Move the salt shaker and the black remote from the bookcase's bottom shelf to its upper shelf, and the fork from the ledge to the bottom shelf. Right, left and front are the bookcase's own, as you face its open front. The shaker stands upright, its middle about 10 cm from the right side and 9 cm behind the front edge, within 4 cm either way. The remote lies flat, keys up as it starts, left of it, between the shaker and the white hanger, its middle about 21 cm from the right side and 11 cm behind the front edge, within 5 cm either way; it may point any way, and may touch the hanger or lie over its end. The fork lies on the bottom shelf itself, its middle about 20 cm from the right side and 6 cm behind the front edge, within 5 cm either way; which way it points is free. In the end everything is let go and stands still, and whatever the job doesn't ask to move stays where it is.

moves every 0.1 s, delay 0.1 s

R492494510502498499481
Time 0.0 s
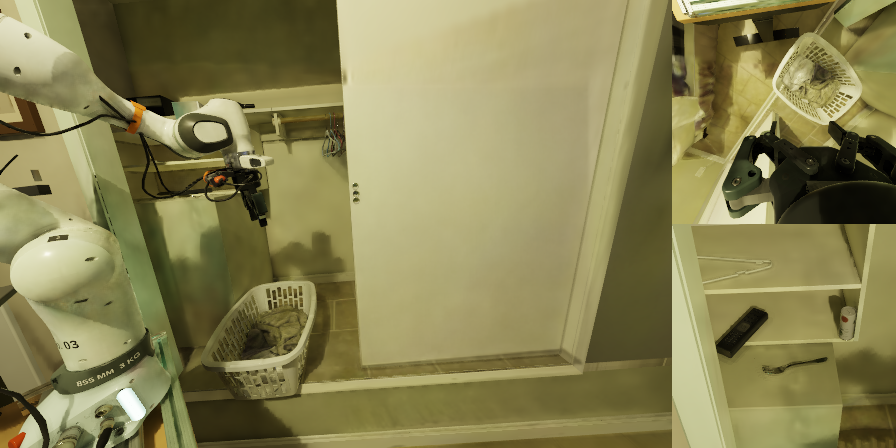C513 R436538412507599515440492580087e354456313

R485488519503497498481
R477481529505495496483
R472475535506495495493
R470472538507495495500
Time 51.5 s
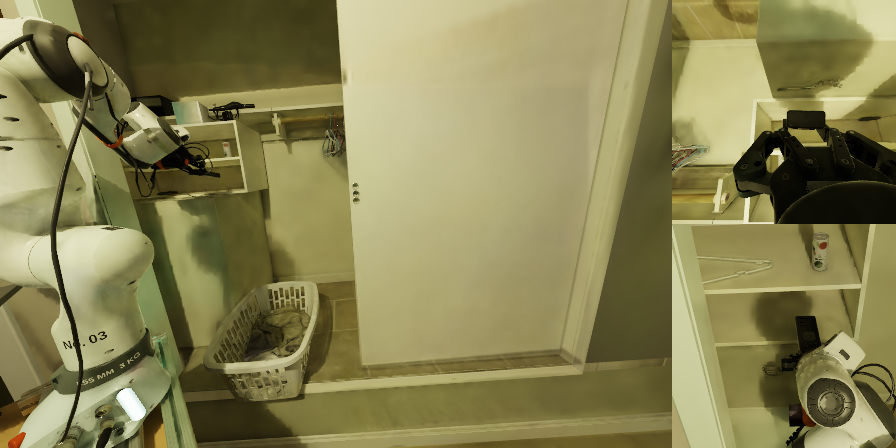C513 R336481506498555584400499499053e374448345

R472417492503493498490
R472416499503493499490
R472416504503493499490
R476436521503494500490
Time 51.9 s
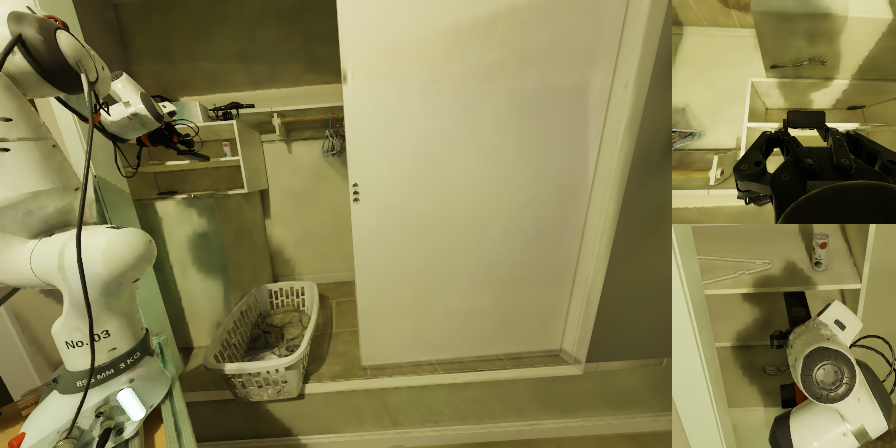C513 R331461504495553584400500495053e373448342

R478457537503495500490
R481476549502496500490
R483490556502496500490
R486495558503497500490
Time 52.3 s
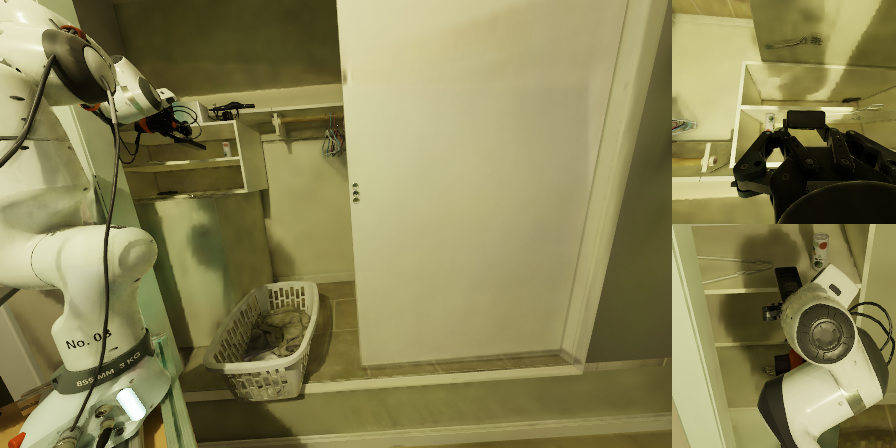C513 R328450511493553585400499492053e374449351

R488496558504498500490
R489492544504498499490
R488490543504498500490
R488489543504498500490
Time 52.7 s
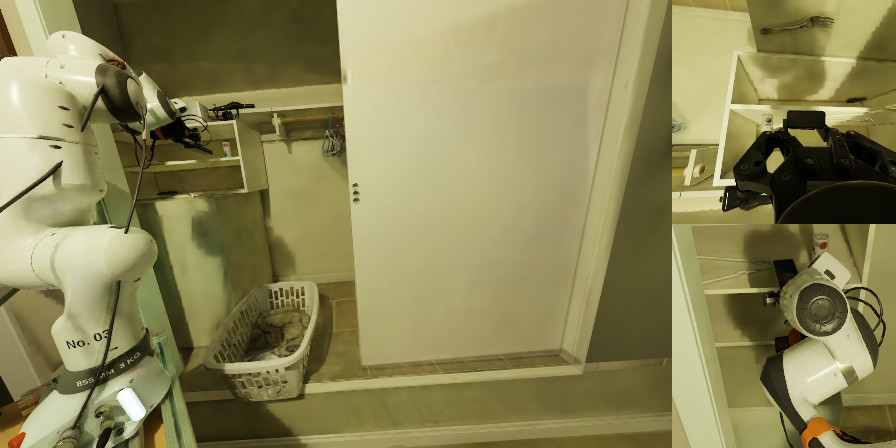C513 R327454525492553584400500490053e374453366

R489490547504498500490
R490489539504499500490
R491491542505499500490
R491491545505499500490
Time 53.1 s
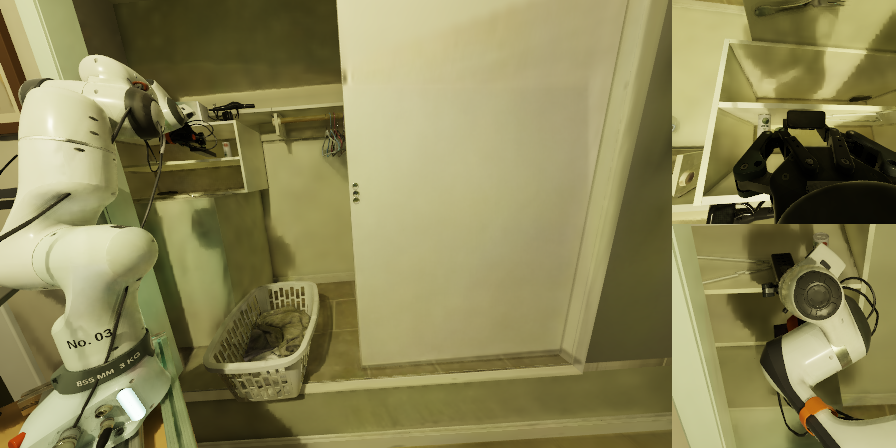C513 R326457536491553584401499490053e373459378

R492491547505499500490
R493489537504499500490
R494492534505499500490
R496492530505499500490
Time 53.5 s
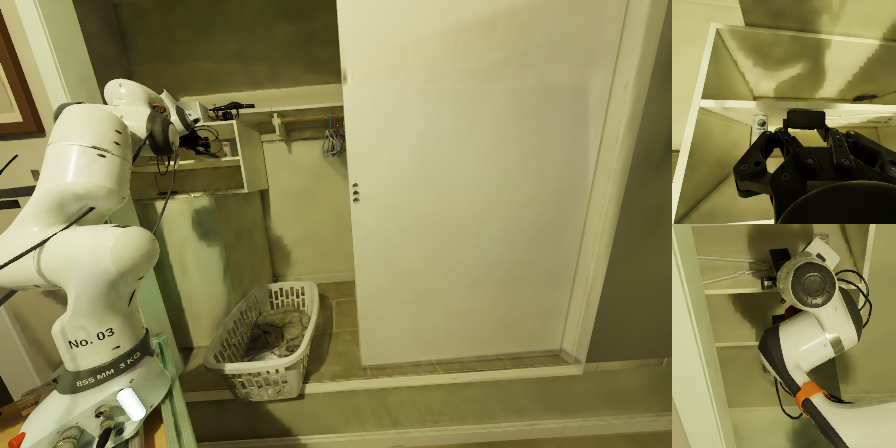C513 R325460547490553584401499489053e371467389

R497493527505500499490
R497494524504500499490
R497493518504500499490
R498494514504500500490
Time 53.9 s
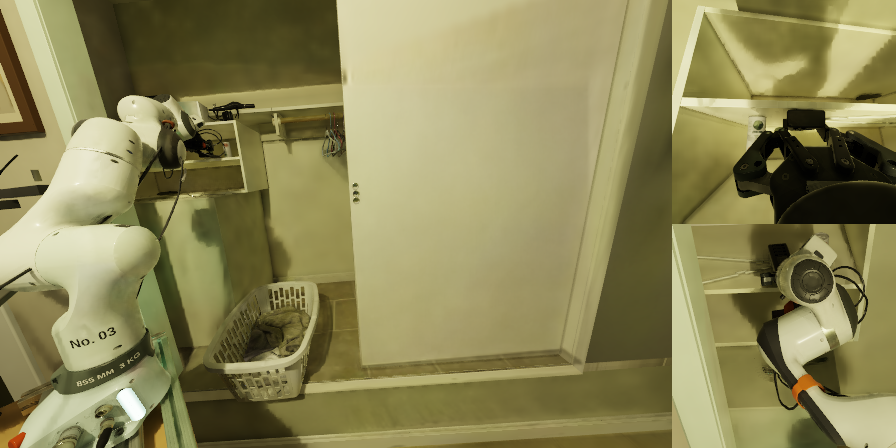C513 R324462554489552585401499488053e369473396

R499495512503501499490
R500495510503501499490
R500496509503501499490
R499498509
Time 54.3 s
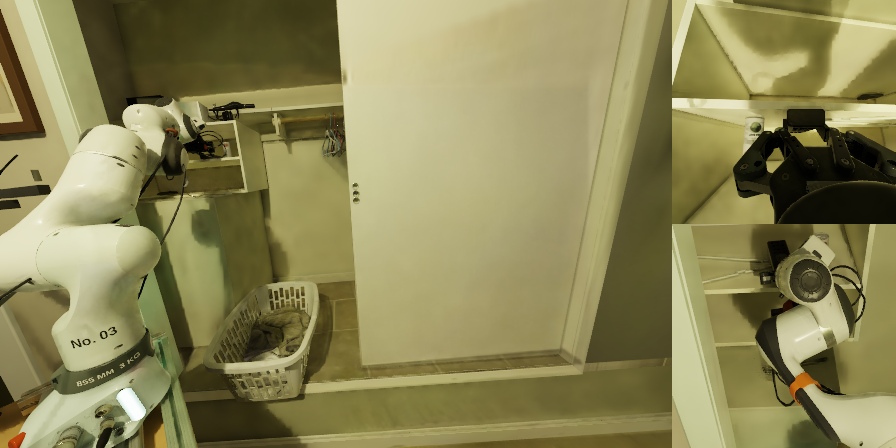C513 R323463557489551585401499488053e367478400

R500500509
R500501508
R500501507
R500501506
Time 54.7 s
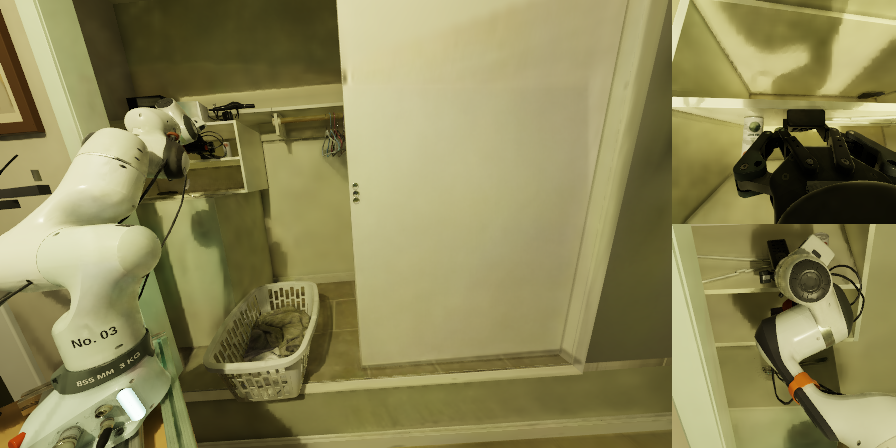C513 R323463558489550586401499488053e366480401

R500501505
R501501504
R501501504
R501501504
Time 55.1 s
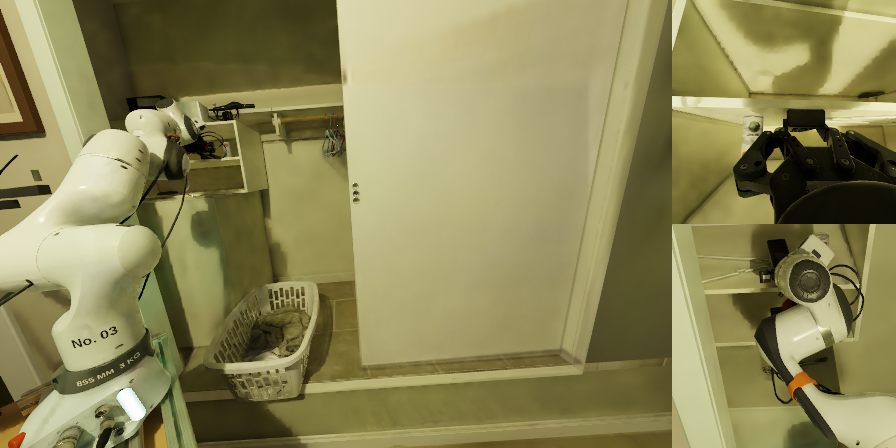C513 R323463558489550586401499488053e366480401

R501501503
R501501502
hold
hold
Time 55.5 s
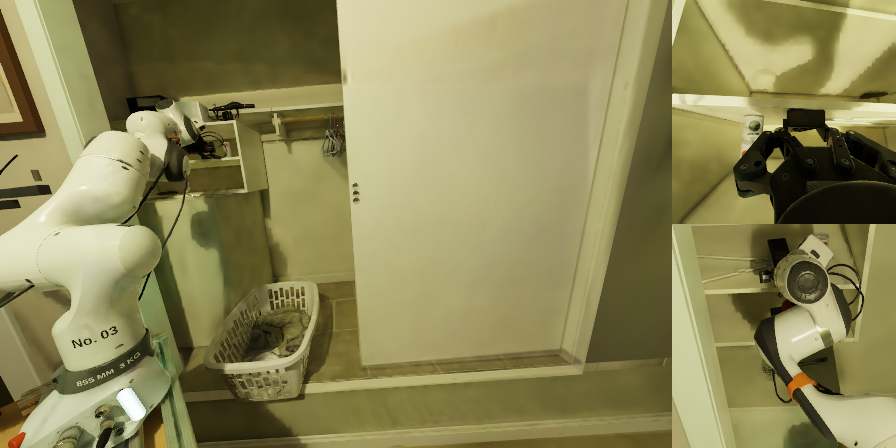C513 R323463559490549587401501488053e366482402

hold
hold
hold
hold
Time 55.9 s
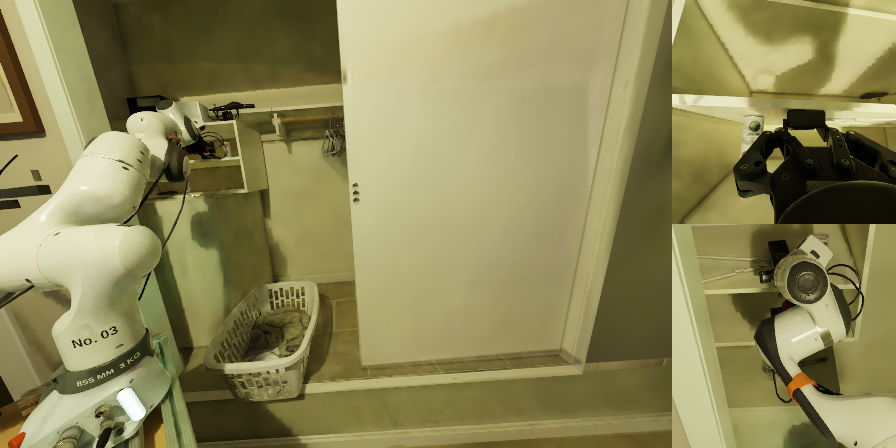C513 R323463559490549587401501488053e365482402

R499500499500500501519
R499500499500500501519
R499500499500500501519
R500498499500500501513
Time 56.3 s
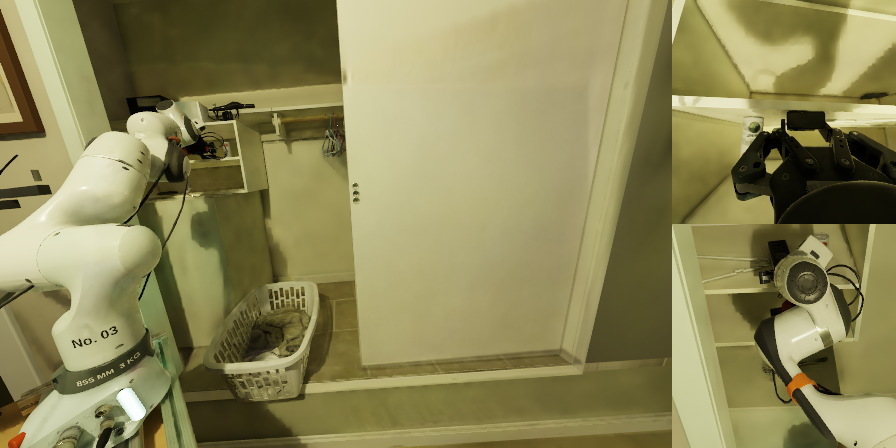C513 R323465560490550586401501488069e365482402

R501494498
R501492498
R501492498
R501493498
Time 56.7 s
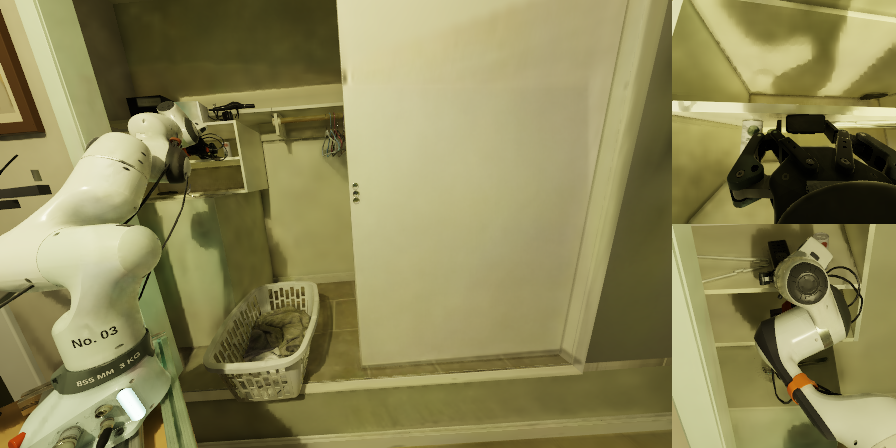C513 R323465560490550586401500488072e366482403

R501495498
R501497499
hold
hold
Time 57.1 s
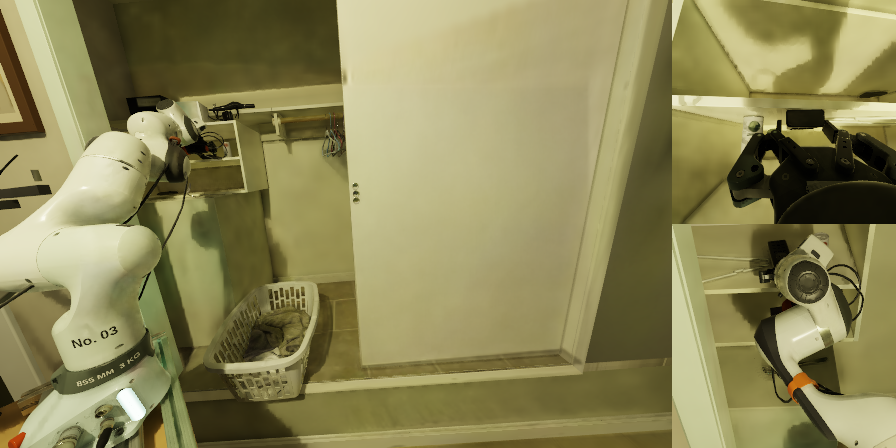C513 R323463559489549586401500488072e366482402

R501501495
R501500490499501500500
R502497475498502501500
R502495462498503502500
R503496463498503502500
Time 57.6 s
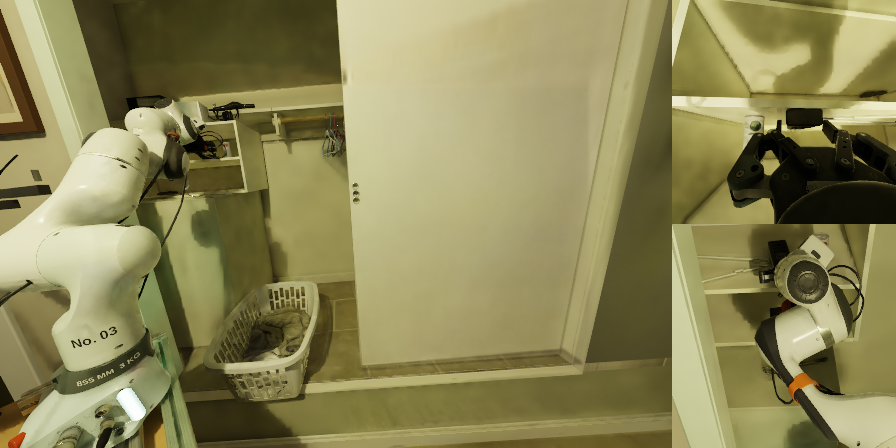C513 R323462557490549586401499489072e367478399

R506500456496505503500
R509504451494507504500
R509507452494507504500
R513514456491510507500
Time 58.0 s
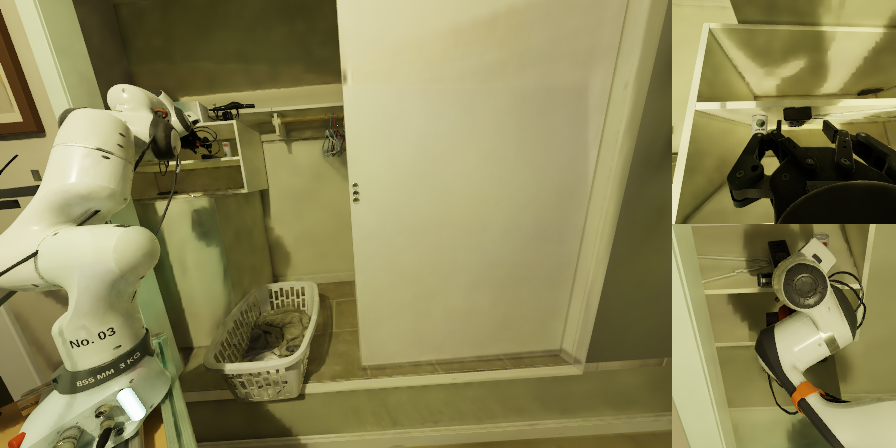C513 R324459547493552585400495494072e370467389

R516521462489514510500
R519529470486516512500
R519532476485517514500
R518531480485518515500
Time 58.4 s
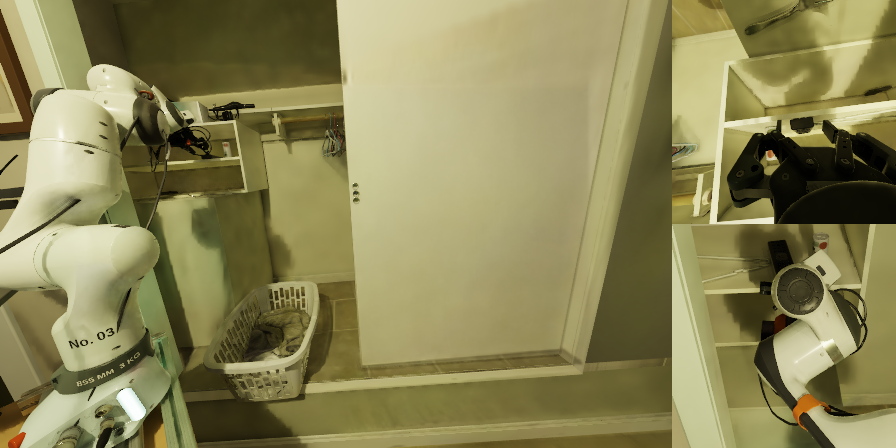C513 R328464536500560580402486511072e372460380

R517530483486518515500
R513529484486518515500
R510528485486518515500
R506527486486518516500
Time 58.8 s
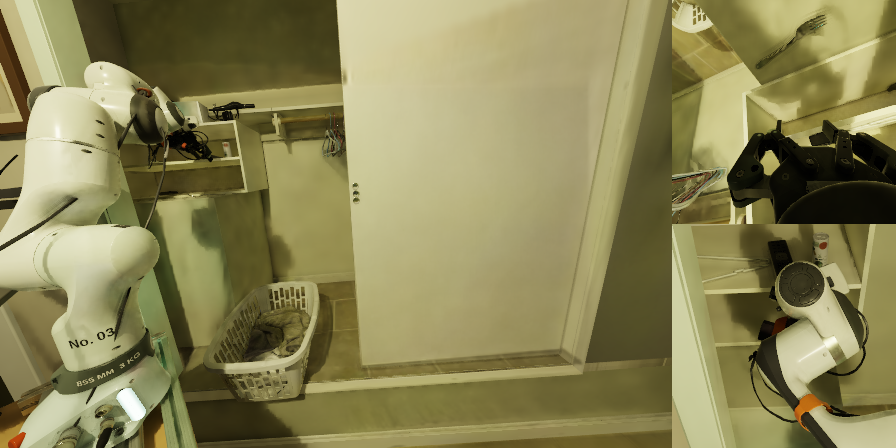C513 R333472533506569572407477530072e372460380

R502526488486518516500
R497525490486518516500
R493525494486517516500
R488526497486517517500
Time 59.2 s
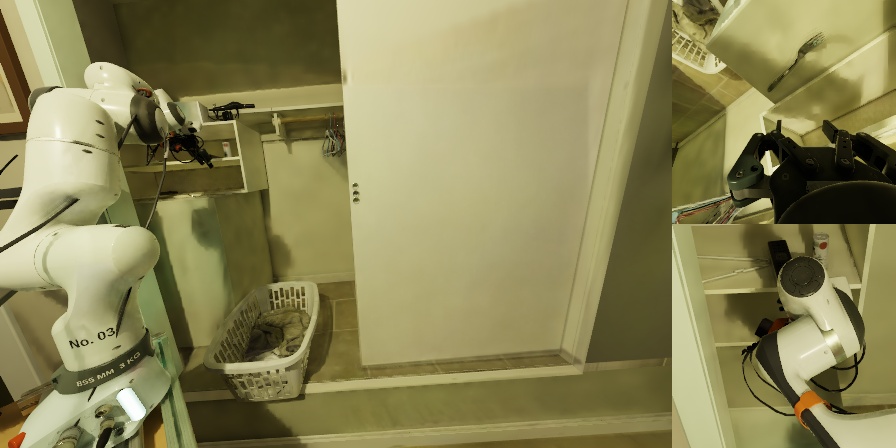C513 R337480528509579560419471551072e372460380

R485527500487517517500
R483528502487517517500
R481528503487517517500
R479527503487517517500
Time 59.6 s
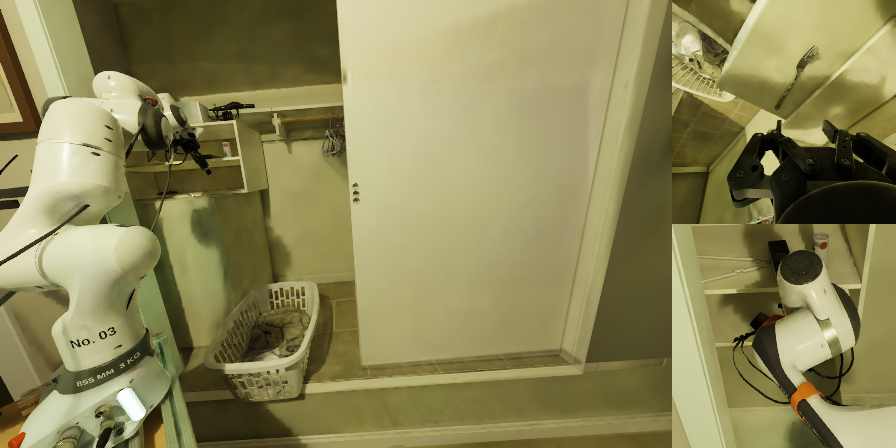C513 R336489525508588546437469571072e370465386

R478527503487517517500
R481519504491512513500
R481517504491511513500
R482516503492510512500
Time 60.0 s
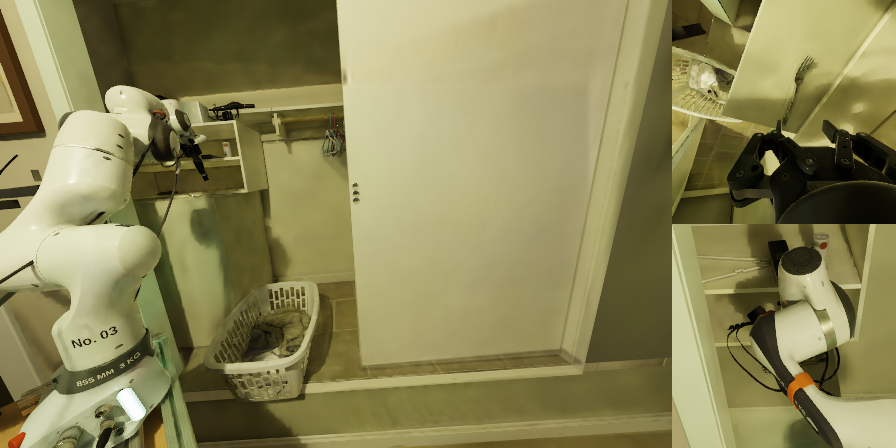C513 R333496524505593536452470583072e368470392

R482515502492510512500
R484512503494507510500
R484511502494506509500
R484510502495505509500
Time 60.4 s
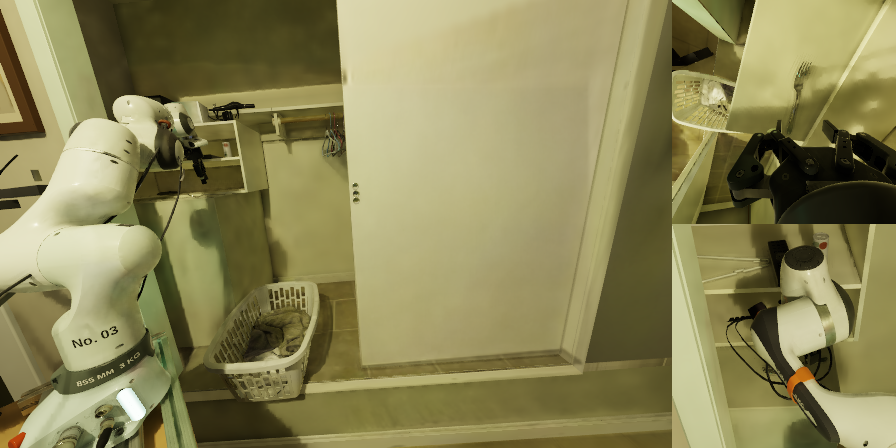C513 R332500524502595530463473589072e367474396

R484510501495505509500
R484510501495505509500
R484510500495505509500
R485509501495505508500
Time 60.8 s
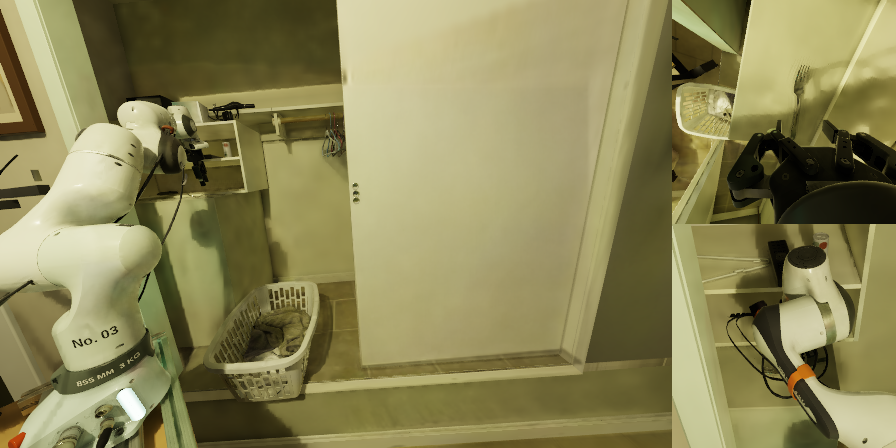C513 R331502524499596527469474592072e366477398

R486507501496503507500e492520514
R486505502498501506500
R487503502499500505500
R488502501499499504500e495511507
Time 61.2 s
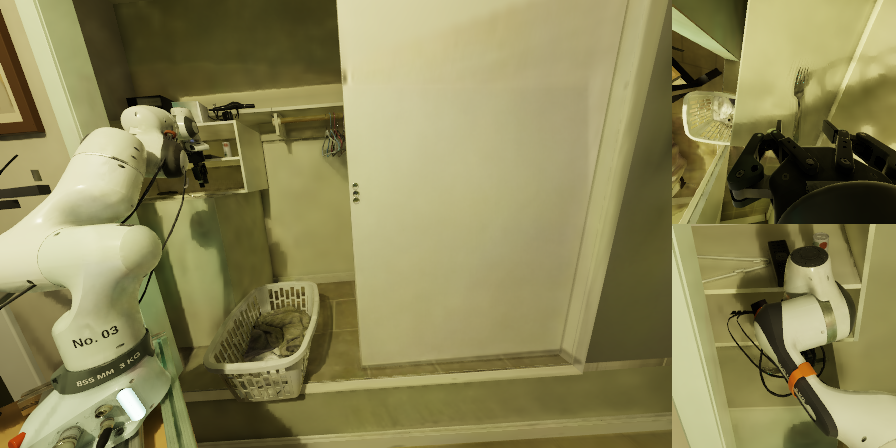C513 R330504524497597524474476593072e366479400

R488501502499499504500e495511507
R488501502499499504500
R490501502499499503500
R494502502
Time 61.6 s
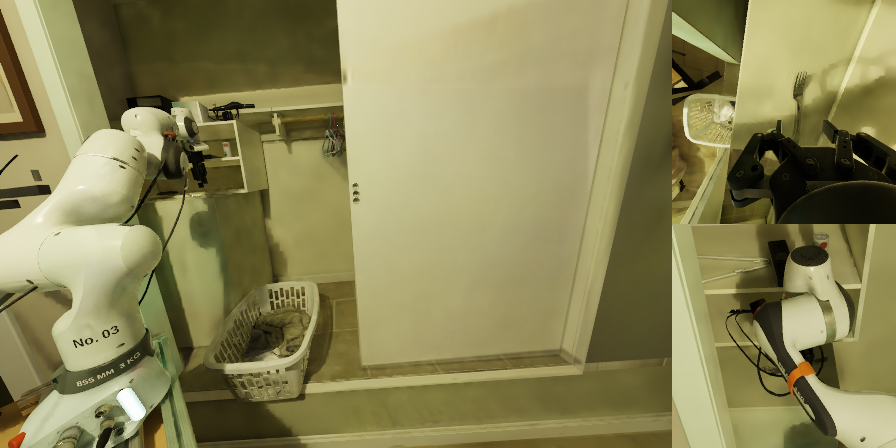C513 R328504524495597523474476594072e365481402

R497501502e499503502
hold
Re503496498
R502499499e504494496
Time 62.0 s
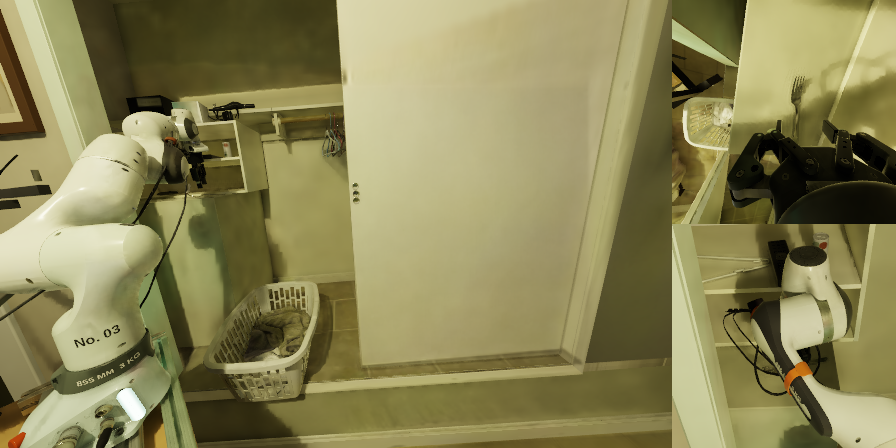C513 R327504524494597523475476594072e363484403

R502499499e505492495
R502500499
R502500499e505492495
R502500499e505492495
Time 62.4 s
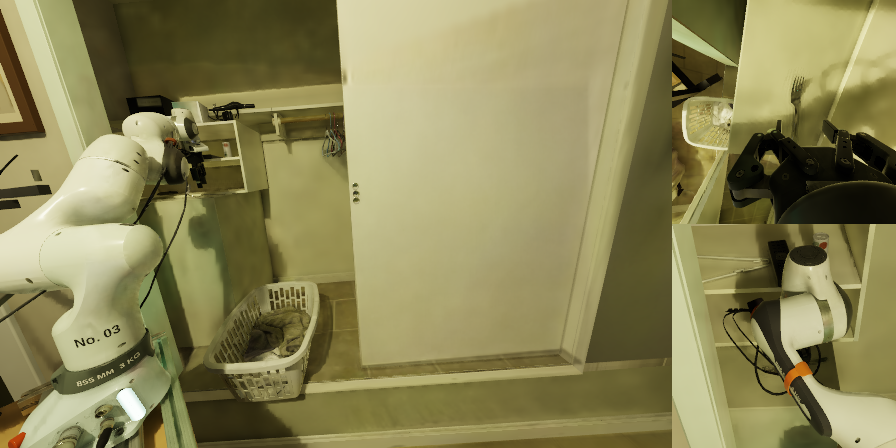C513 R327504524494597523474476594072e363484403

R502500499e505492495
R502500499e505492495
R502500499e505492495
Re504492495
Re504492495
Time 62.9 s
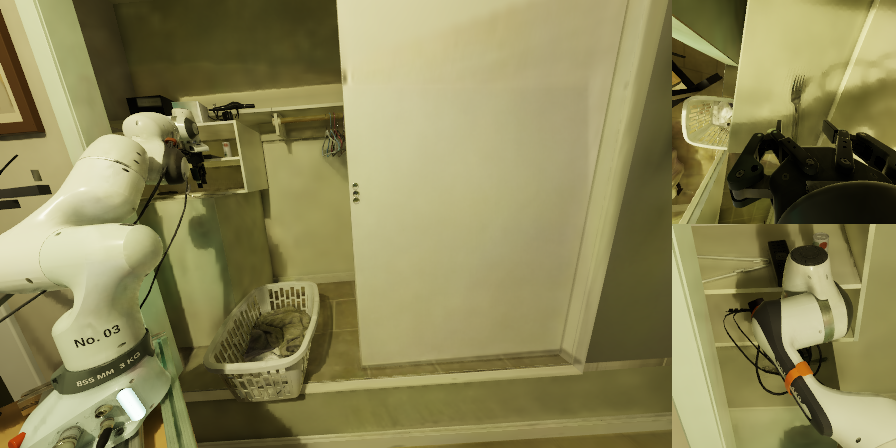C513 R327504524494597523474476593072e363484403

Re504492495
Re504492495
Re504492495
Re504492495
R500503499500501500460e504488493
R500506499500502500460e505485491
R499507500500503500460
R499507502501504501466
